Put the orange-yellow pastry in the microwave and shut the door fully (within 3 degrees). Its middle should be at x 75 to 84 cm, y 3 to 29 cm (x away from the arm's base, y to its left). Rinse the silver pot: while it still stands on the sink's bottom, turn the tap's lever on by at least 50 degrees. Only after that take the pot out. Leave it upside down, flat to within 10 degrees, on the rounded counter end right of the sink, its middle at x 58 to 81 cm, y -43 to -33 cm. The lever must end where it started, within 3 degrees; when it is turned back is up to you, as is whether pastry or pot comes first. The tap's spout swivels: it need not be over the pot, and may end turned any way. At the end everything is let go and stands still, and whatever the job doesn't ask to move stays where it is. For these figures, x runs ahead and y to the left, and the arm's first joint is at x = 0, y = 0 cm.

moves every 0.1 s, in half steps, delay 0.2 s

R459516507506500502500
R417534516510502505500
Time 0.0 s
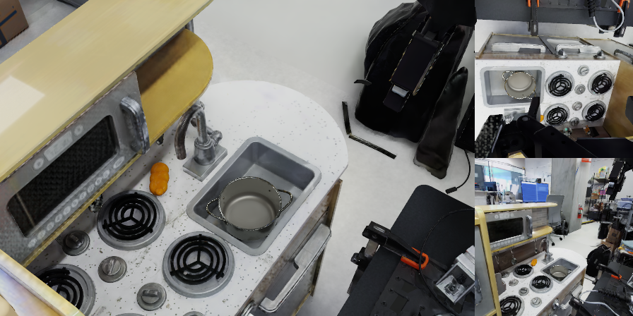C552 R547630373478597487450477416084e631537288

R378550522516502505500
R356562522516504505500
R350566524516506505500
R350566528516506507500
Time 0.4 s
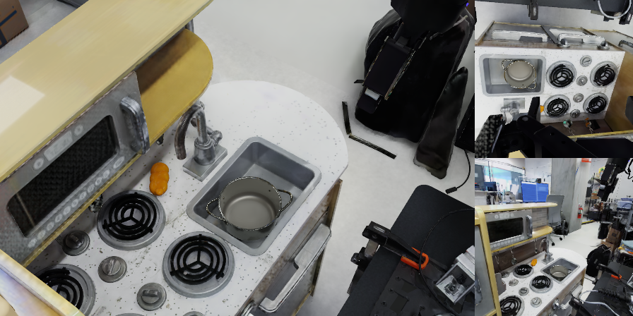C552 R538633375475597492451481415084e626536291

R351560534516506507495
R351556538518508507495
R351556540518508507489
R347556539518508507494
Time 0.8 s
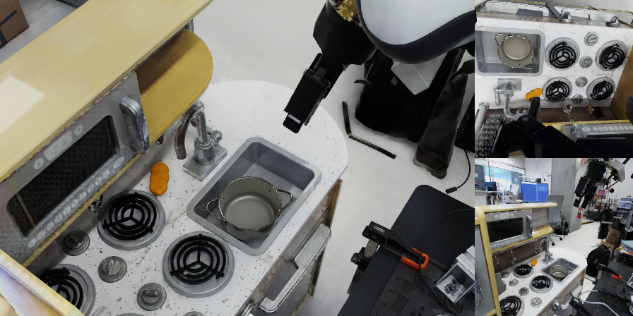C552 R517643377472596501451487414082e612534299

R347558537516506507488
R345558539516506507493
R345558539516506507485
R345558541517508509490
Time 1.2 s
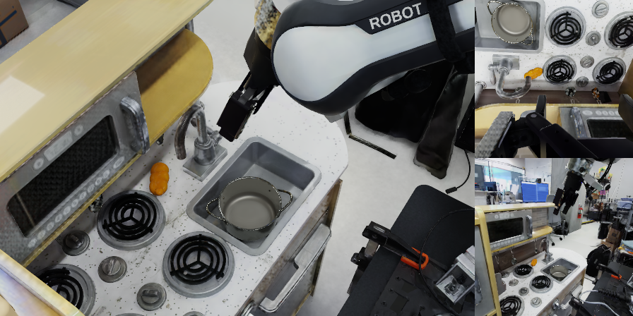C552 R497651381470595511450494414071e595536306

R359554542515506509489
R375550543512506507500
R401540545508504505500
R418530548506504504500
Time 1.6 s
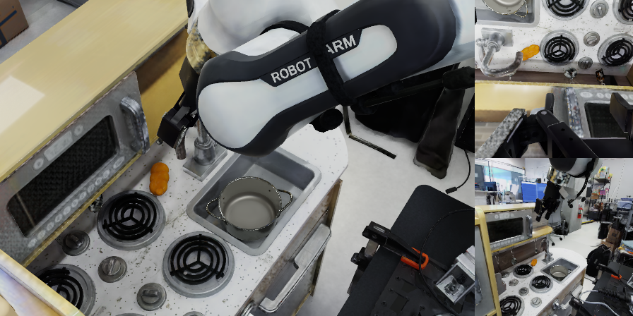C552 R477659385467593518449499414057e578542312

R430522549
R435520548
R451512537
R466508524
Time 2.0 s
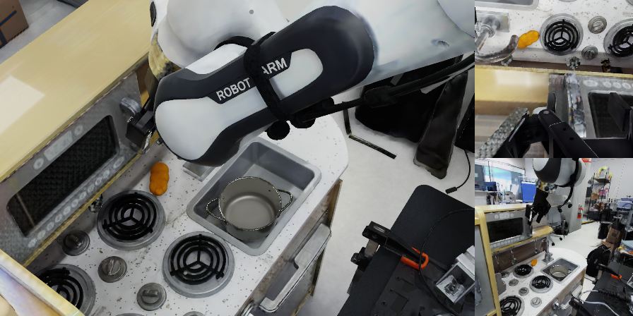C552 R467664391467592521448501414055e567548316

R481504513
R487498507
R492496503496504502460
R492496503496504502460
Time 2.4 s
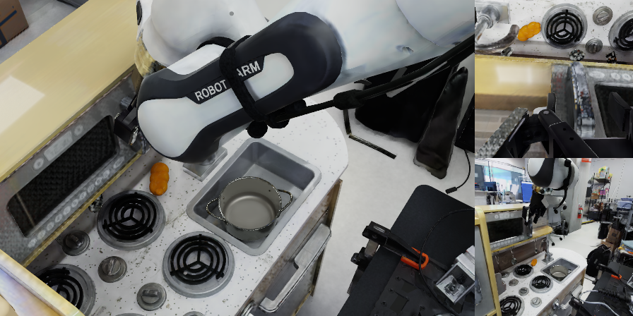C552 R463666394466592522448502414055e563551318

R494498502496502502460
R498500500498502500460
R500502498498500500467
R500502498498500500476
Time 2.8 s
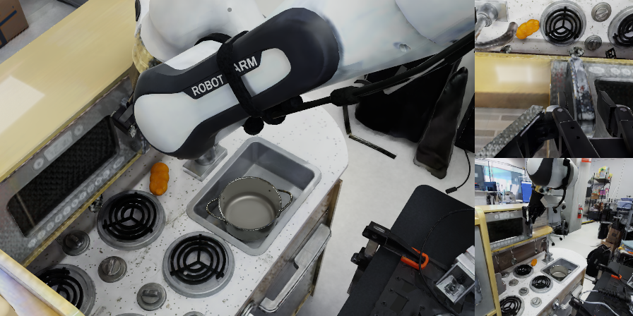C552 R461665395466591522447500415024e563552318

R500502498500500500481
R500502498500500500481
R500502498500500500481
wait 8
R522502475498508498490
R541502453496518496490
R550502443496522496490
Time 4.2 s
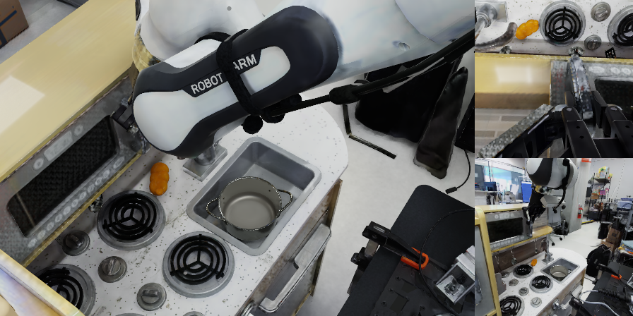C552 R461665395466591522446500416019e563551318

R566502422496526494490
R573502407497528492490
R567502408496524494490
R565502398496524494490
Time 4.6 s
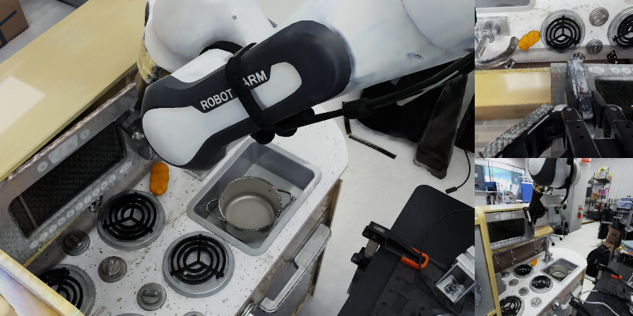C552 R466665391469592524437499422019e564549314

R564502390496524496490
R555502396498520496490
R554500387496520496490
R551500379496520498490
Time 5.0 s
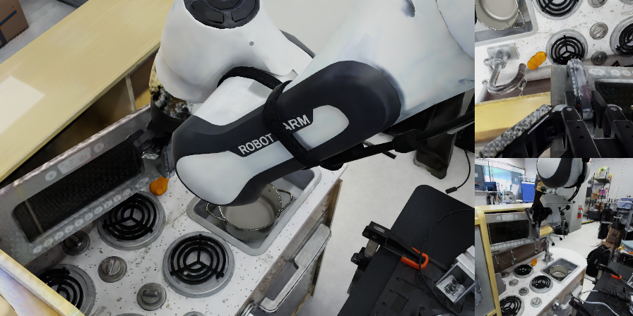C552 R473665381476593527426500433019e568545307

R544500387496518498490
R539500378496518498490
R533500372498520500490
R524500381498516500490
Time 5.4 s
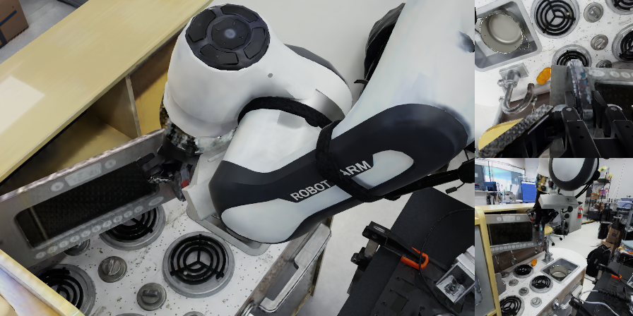C552 R479665371481594529417501444019e574541303

R519500375498518502490
R513500373498518502490
R506500384500516502490
R500500380500516504490
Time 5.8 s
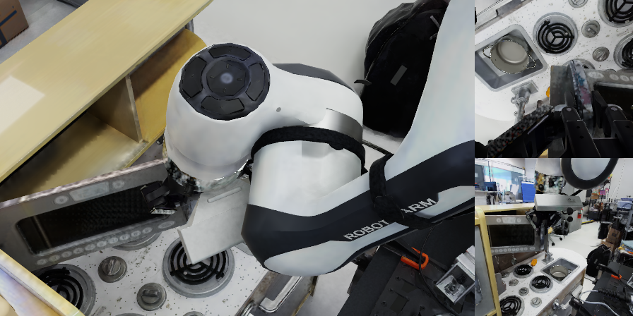C552 R483665358487594531410502457019e580539300

R494500385500514504490
R490500391502512504490
R488500415502504504490
R485498427502502504490
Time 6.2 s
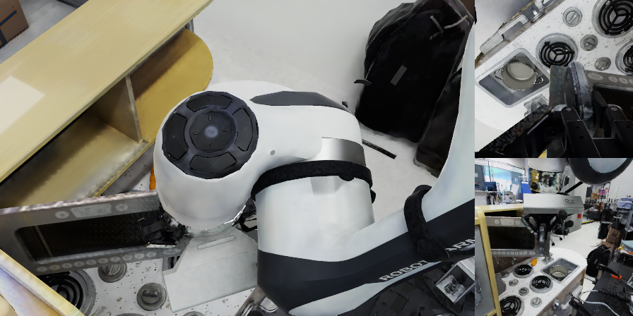C552 R485665344493595532404502472020e583537299

R484498437502500504490
R482498443504500504490
R482498447504498504490
R483498455504498504490
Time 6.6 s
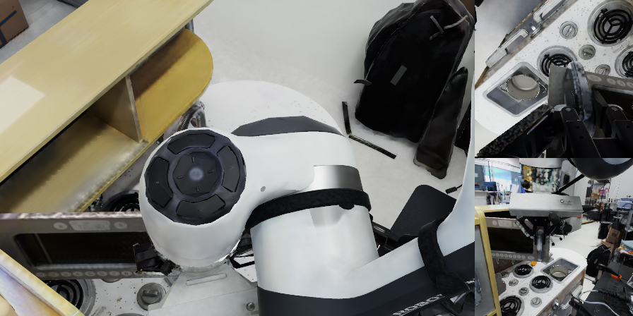C552 R485666337494595532402501478020e584537297

R483498461504496502490
R484498465504496502490
R484498467504496502490
R484498467
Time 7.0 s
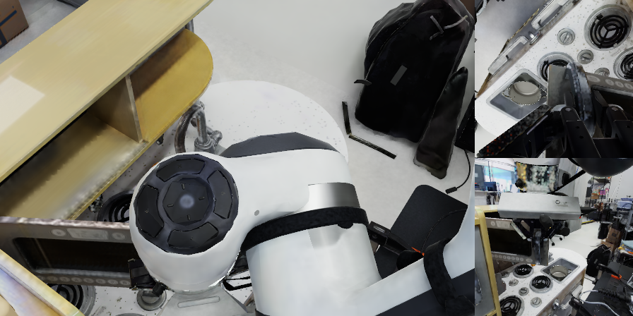C552 R484666332495595532402501482021e584537297

R486498473504494500490
R487498481504494500490
R489498485504492500490
R489498489504492500490
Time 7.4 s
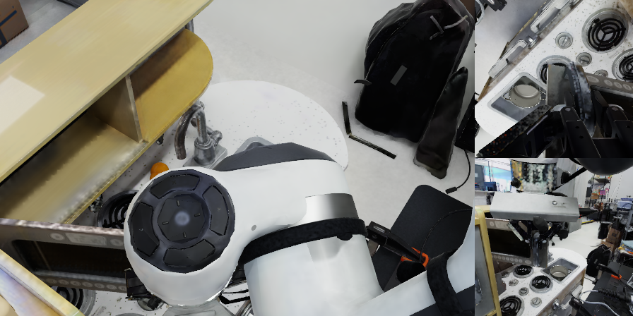C552 R484666329495595532401500484021e584537296

R489498489504492500490
R489498489504492500539
R489498489504492500539
R489498489504492500539
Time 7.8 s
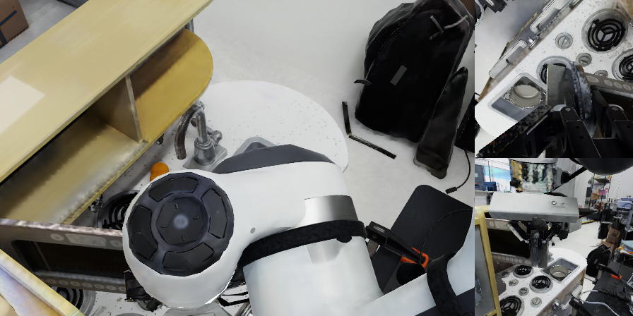C552 R484666329495595532401500484021e584537296

R490498495504494500530
R494496504504496500522
R497496510502498500513
R499496510
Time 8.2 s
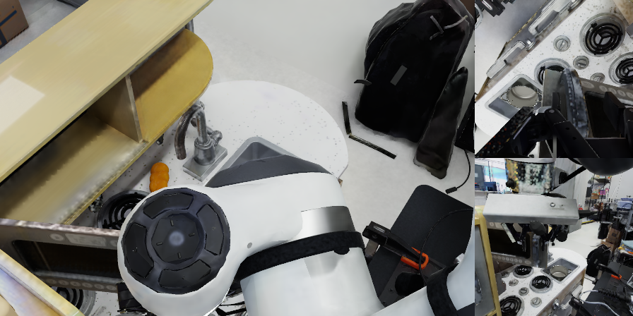C552 R483666326494594533402501482051e583537295

R501496510
R501498508
R502498504
hold
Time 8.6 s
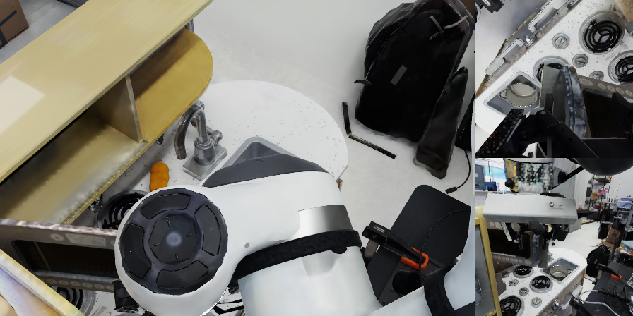C552 R482666327494594533402501481060e583537295

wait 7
R500496474
R498492448
R522494449504490496500
R547498461509484493500
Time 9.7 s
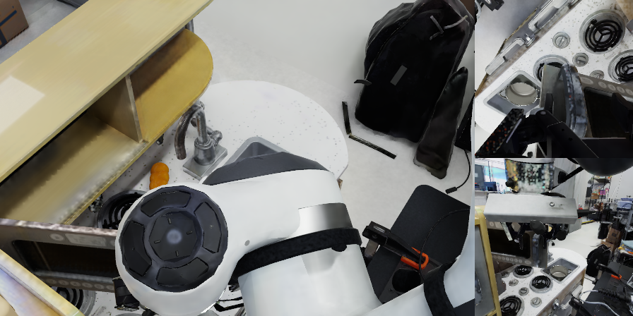C552 R482665327494594534402501480060e583537295

R590508500515472487500
R624516531519464485500
R643522552519460483500
R648524562517458483500
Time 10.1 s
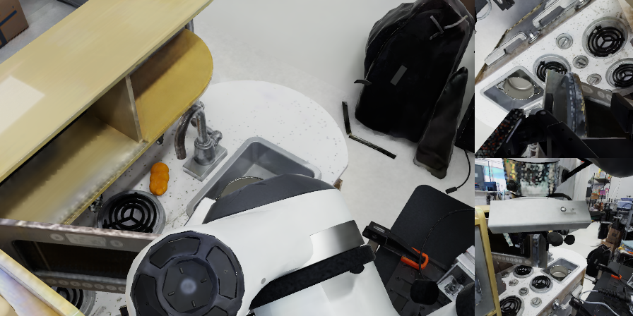C552 R486666324494592539405507468060e586537296

R631532569515462485500
R613540572513462487500
R581554578511466489500
R558568582509470491500
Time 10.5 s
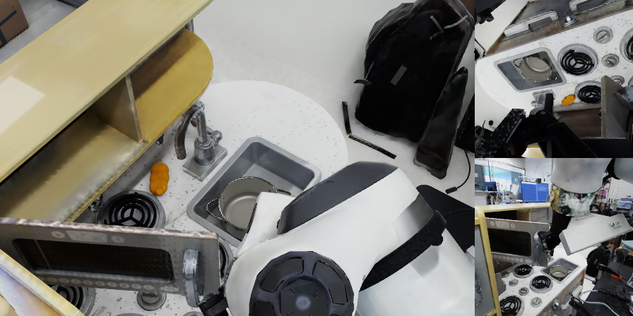C552 R505670335494587549415522451060e595535302

R530584592509476493500
R509598603506482494500
R494612610508486495500
R482620617508488495500
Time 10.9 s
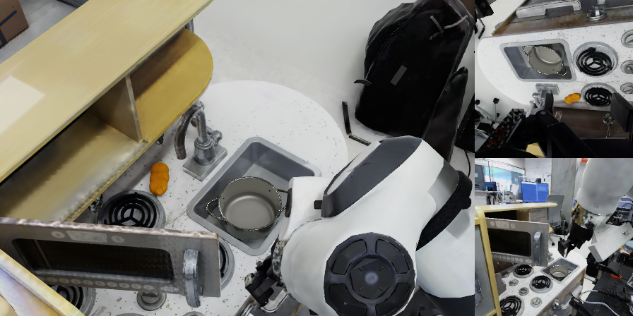C552 R514679350488584553427529438060e590537304

R474628620508488495500
R472634620508488495500
R472638620506490494500
R472640616504490496500
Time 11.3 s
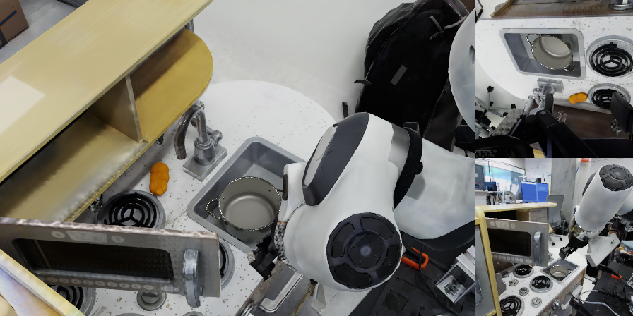C552 R513690365485581557431533435060e572543303

R468638610502492498500
R467634606500494500500
R459624601500498504500
R451616595501502508500
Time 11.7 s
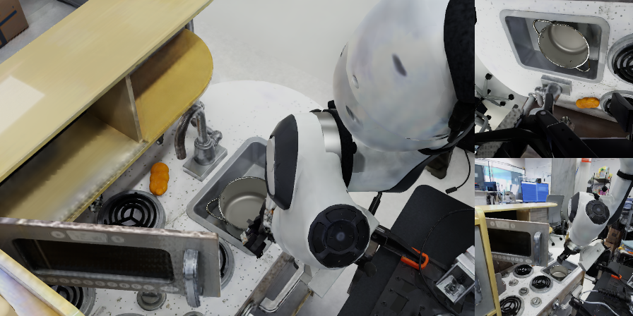C552 R510706383483578561437539433060e553558311

R440606586501508512500
R432600577501512516500
R421592569501518520500
R415586562500524524500
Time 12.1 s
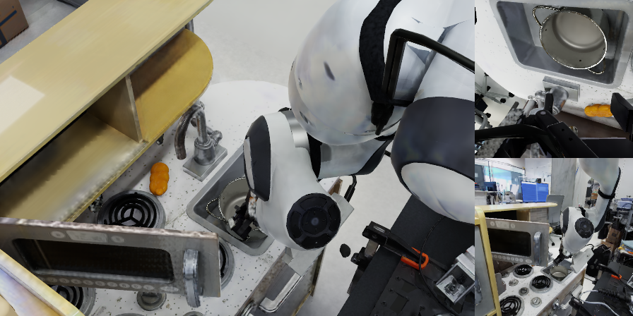C552 R503720400482575563436539434060e545573323

R408578556500534528500
R402574549500540532500
R395568541497544536500
R389562536497546536500
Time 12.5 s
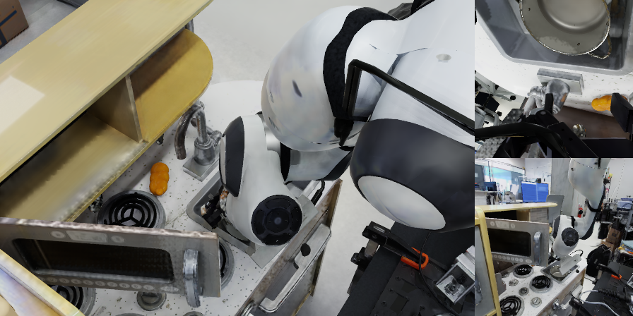C552 R492726409481572567426534442060e541584329

R387560534497548536500
R387558536497550536500
R387558536497550538500
R389560536497550538500
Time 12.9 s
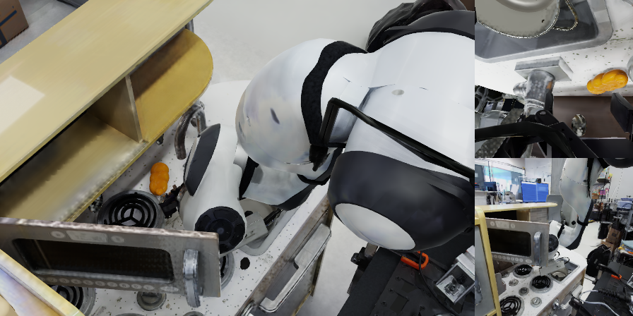C552 R475731415484568572410519462060e538596331

R424554527496536528500
R457550515495522516500
R485542507495510508500
R500534504494506504500
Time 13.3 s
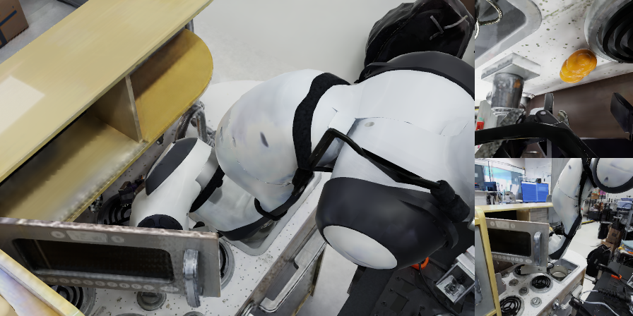C552 R459734419488564576402502482060e537609334

R504528498494506502500
R504526494494506502500
R505524492494504500500
R505518492
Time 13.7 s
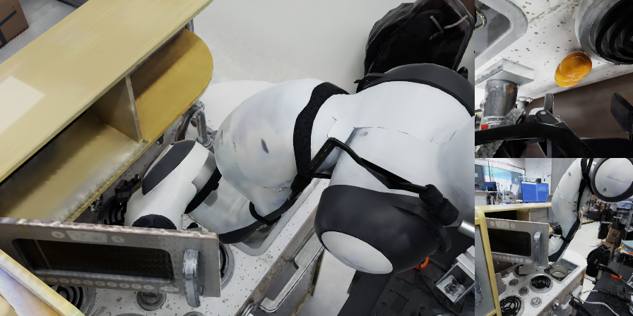C552 R459736421488565575401501484060e537613335

R502510496
hold
hold
R502496500
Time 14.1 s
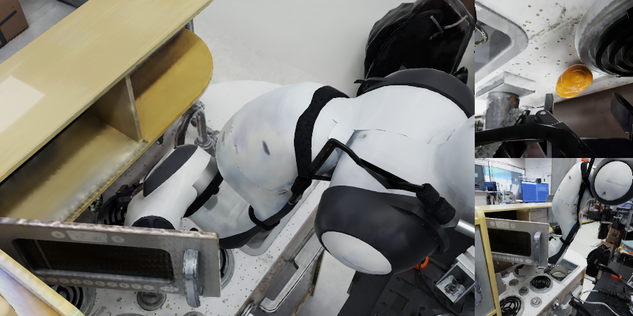C552 R459739420489566574401500485060e538615335

R502496500
R502498500
R502498498
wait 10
R501510514502504500500
R500522528502508500500
R498526532502508500500
R494534536502506502500
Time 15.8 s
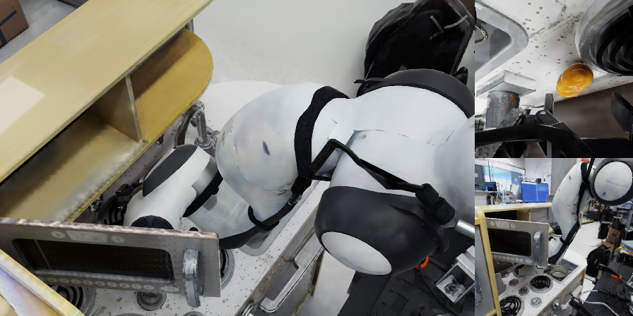C552 R460739421491566575401501487060e538616336

R489538537
R488538535502504504500
R486534533
R484528525
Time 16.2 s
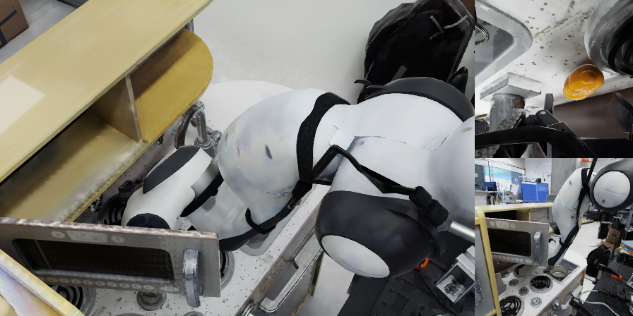C552 R461742424493565575401502490060e539619337

R484524523
R485524521
R486524521
R488524521
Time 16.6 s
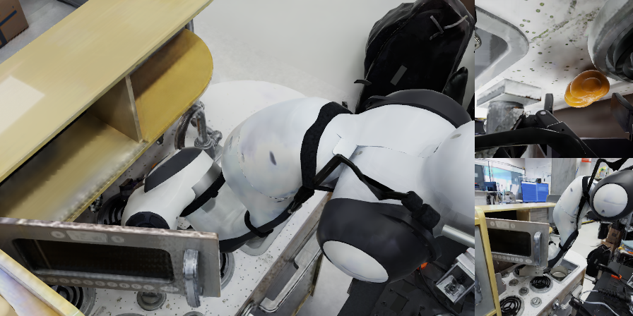C552 R460744427494565576400501491060e540625338

R489522517
R489518513
R489514511
R489510509
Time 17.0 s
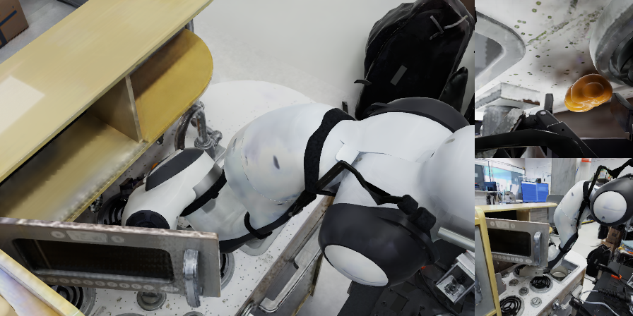C552 R460746428494565576400501491060e541628339

R489510507500500502460
R491508507500500502460
R494504506502500502460
R494500504502500502460
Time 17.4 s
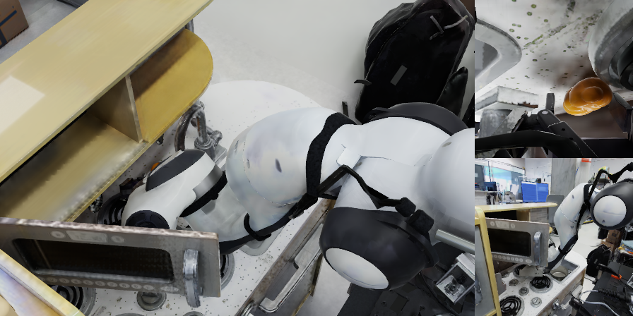C552 R459748429494565575400501491047e542631339

R496498502500500500460
R498498500500500500460
R500500498500500500460
hold
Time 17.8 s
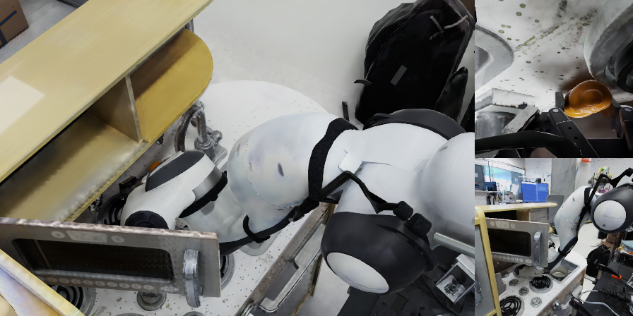C552 R459748430493565576400500491040e542633339

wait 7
R503480484
R504462468
R514444447494496498490
R519430429490492497490
R537422398476480494490
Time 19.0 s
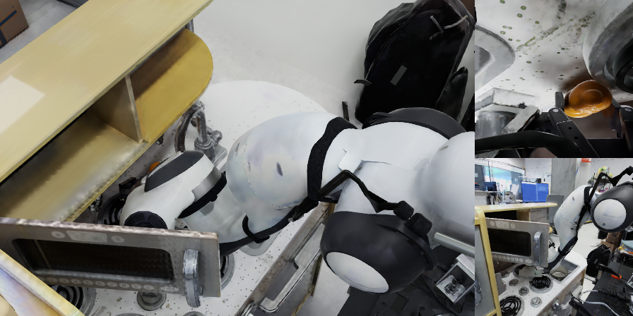C552 R459746428494565576400501491040e541628338

R562418380465470492490
R587416372455464487490
R603414369451460485490
R601410373453456483490
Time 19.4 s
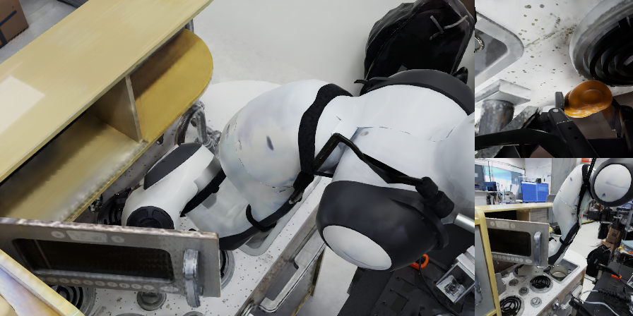C552 R459740417488573568402501481040e539613337

R591406376457452485490
R568400388465448488490
R551396399473444490490
R530390420480442493490
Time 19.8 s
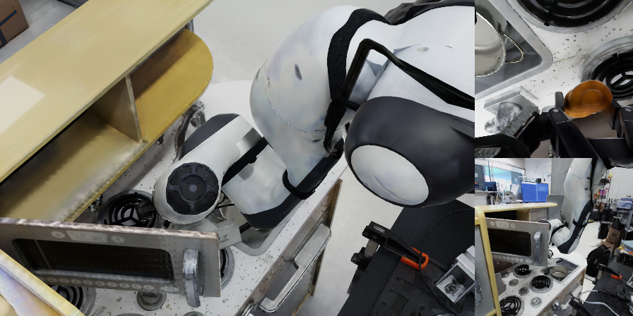C552 R469731401481586547408502460040e545592340

R515388435488438495490
R501384450494436500490
R493382459498434502490
R488382467500432504490
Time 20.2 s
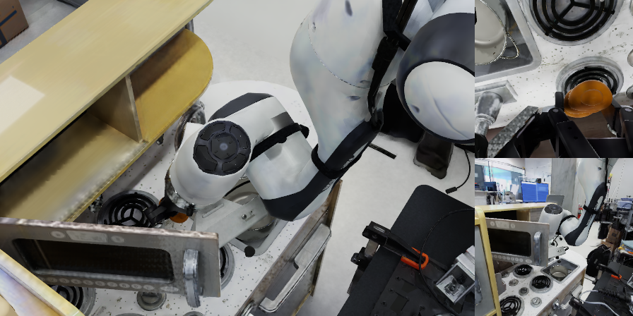C552 R470718390473591532424500435040e554578343

R486382471502432504490
R486384475502432506490
R490386477504432504490
R487394479506436504490
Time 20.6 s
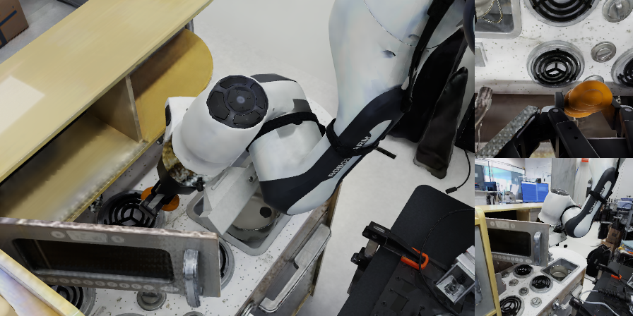C552 R465700385460590519453498412040e569570349

R481400481506438506490
R469418486505448514490
R455436489505458520490
R438462498504472530490
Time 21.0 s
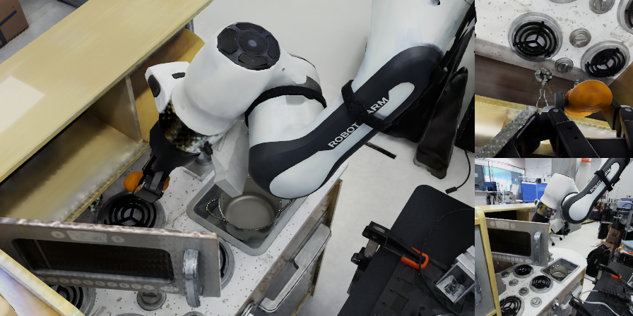C552 R462686382454589509480499402040e581568355

R425478505503482538490
R407492516505496548490
R394504525506506555490
R388516526506512557490
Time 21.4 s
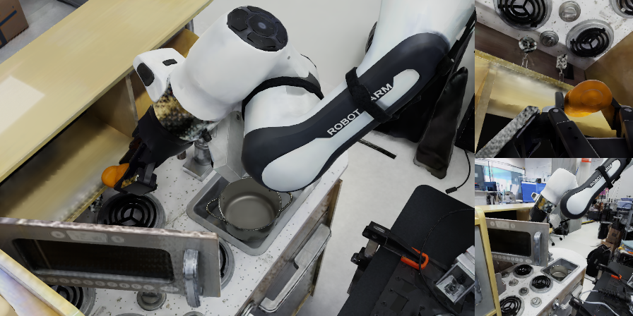C552 R453679380440580503495499400040e581572357

R382516520506514557490
R397508517505510542490
R417506516504506528490
R440506522505504516490
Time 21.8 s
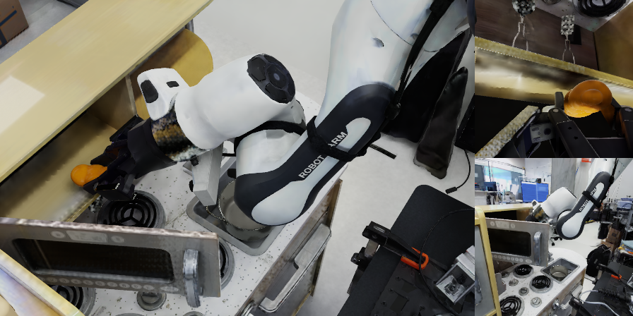C552 R442683381424564507490499401040e568579355

R460504533503504512490
R474500534503504508490e495534512
R482496527503504508490e499524512
R487494519502502506490
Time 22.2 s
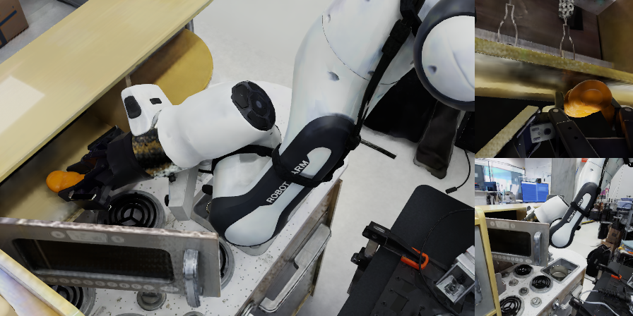C552 R433686381420559509489499401040e559586352

R491494513
R495494514
R497496518
R497496516
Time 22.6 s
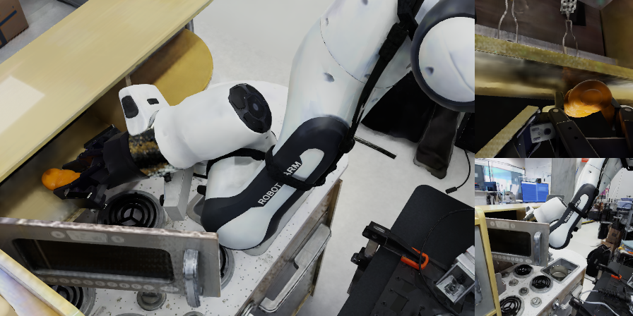C552 R432686382419558509488499401040e559588353

R497498510
R498498502
hold
hold
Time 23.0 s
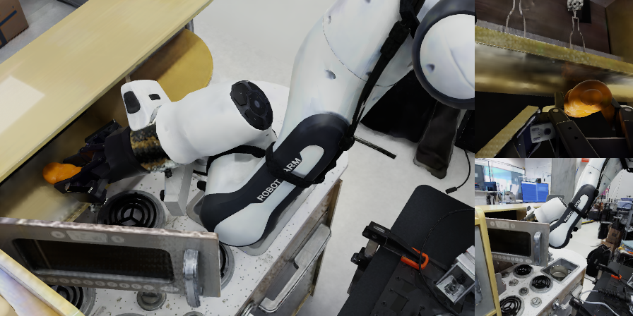C552 R432685384418557510487500401040e560588354

hold
hold
hold
R502502500502500500518
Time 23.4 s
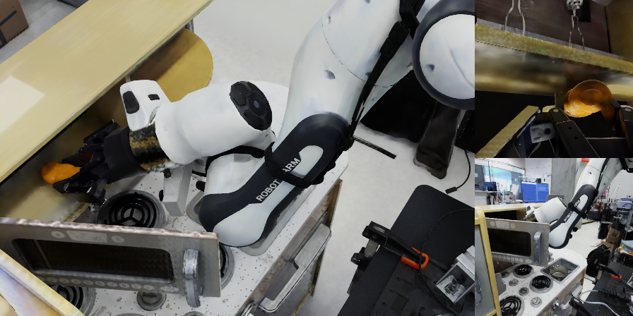C552 R431685384418556510488499401040e560589354

R500500500502500500518
R500500500500500500518
R500500498500500500512
hold
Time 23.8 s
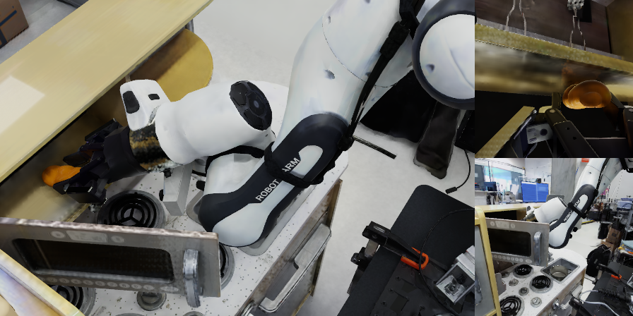C552 R431685384418556510487500401050e560589354

hold
hold
hold
hold
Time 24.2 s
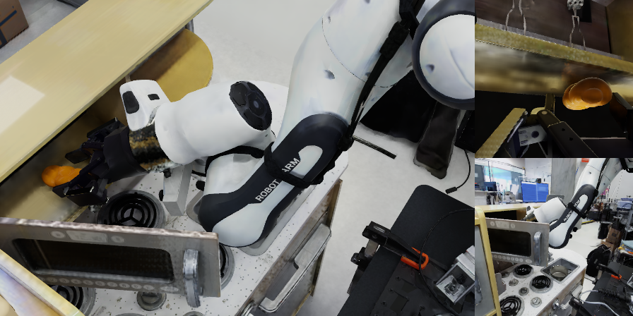C552 R431685384418556510488500401058e560589354

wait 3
R522488498498500494500
R542478495499500490500
R574472497495510480500
R604470503492518471500
